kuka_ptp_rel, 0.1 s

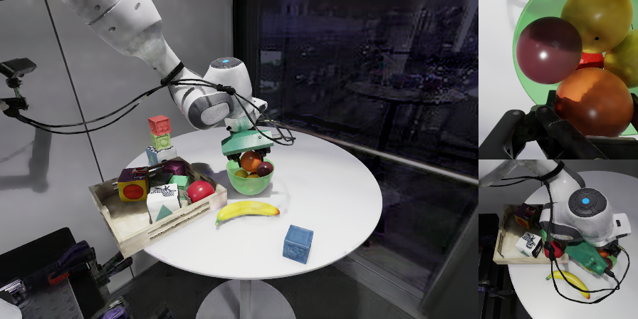R joints -3 27 1 -115 18 163 -63, 693 -16 75, 35 8 -93, -70 69 -20, 67. Camera 194 -491 457, 60 64 -47, 73 -69 -1

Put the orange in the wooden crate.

PTP_REL {A1 0.01, A2 -1.05, A3 -0.06, A4 -0.72, A5 -0.02, A6 -0.27, A7 0.01}
GRIP(47.9)
